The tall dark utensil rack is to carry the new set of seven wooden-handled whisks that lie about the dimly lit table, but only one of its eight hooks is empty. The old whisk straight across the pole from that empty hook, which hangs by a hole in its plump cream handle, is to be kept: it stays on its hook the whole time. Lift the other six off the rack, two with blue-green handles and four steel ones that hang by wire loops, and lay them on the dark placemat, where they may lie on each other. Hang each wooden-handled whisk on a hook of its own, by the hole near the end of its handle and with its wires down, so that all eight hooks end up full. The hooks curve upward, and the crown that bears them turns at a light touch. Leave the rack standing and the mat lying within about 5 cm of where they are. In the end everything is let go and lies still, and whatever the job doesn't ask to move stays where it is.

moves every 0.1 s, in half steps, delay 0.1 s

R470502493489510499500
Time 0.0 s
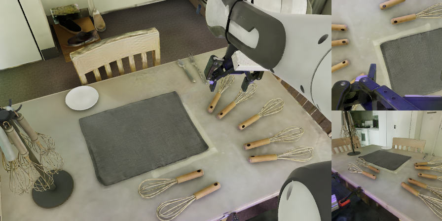C551 R542644385488599494402487487088e552562270

R441502486480522496500
R439502486478522497500
R423498489473526496500
R417496489470530497500
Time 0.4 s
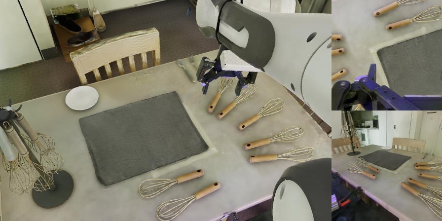C551 R534646382489598487401488496088e551562272

R430494493474526498500
R424494493471528501500
R419494491469530502500
R432492493473526500500
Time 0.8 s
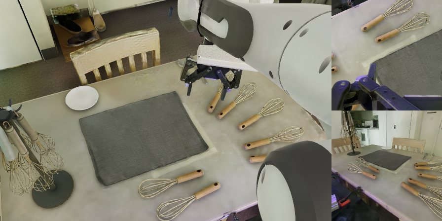C551 R524646379486596476401488512088e548561278

R424492493471528501500
R415492492467530502500
R429492494473526502500
R424494493472526503500
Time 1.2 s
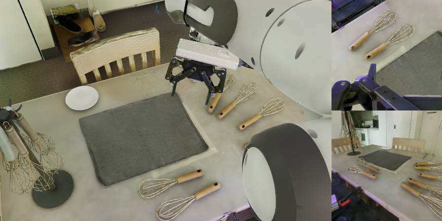C551 R513647377480592466404489526088e546562284

R417494489468530506500
R430490491472526505500
R424490491473528507500
R415490490469530508500
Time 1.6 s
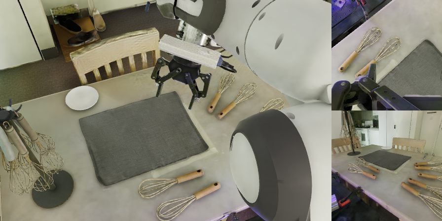C551 R503647375472586458409490539088e543563289

R427490490475524506500
R422492488473526509500
R415492486470528510500
R429490488473524509500
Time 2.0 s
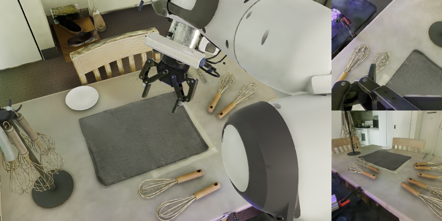C551 R491647373462579452415491553088e542563292

R424492487472526511500
R417492483471530514500
R430492485477524512500
R424496481475526514500
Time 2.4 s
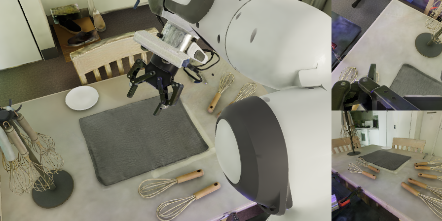C551 R480647371450570448423493564088e541564295

R416498481476530516500
R428498486479526513500
R424504485480530515500
R415504486478532518500
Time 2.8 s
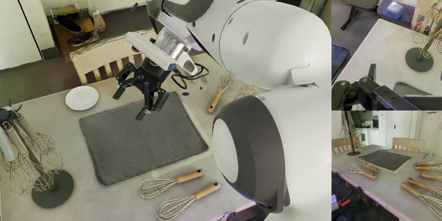C551 R470646368439559448432494573088e540564295

R429502488483528514500
R424504485482530514500
R415500484481534519500
R430498485484528516500
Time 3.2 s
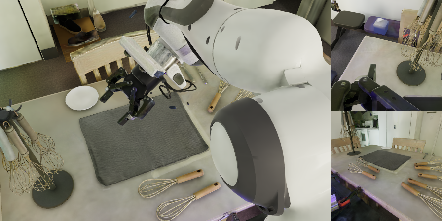C551 R459647367427548452443495582088e539564295

R427500482485530518500
R420496480483534520500
R434494484487530517500
R430496479487530519500
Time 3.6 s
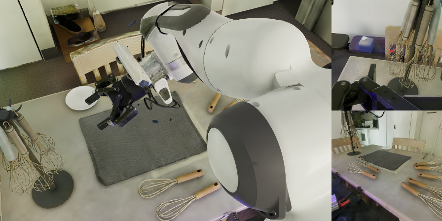C551 R447648365416535459455498589088e538564294

R425494478488532521500
R439494482491528518500
R438498478494526519500
R441496481496526520500
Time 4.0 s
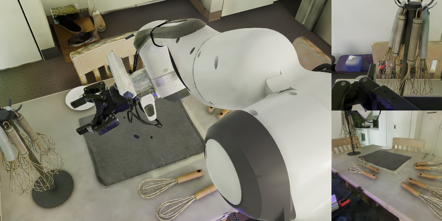C551 R437648363408524468467500594088e537564293

R442496483496526520500
R460498486498520513500
R467498488499518511500
R470496493499516511500
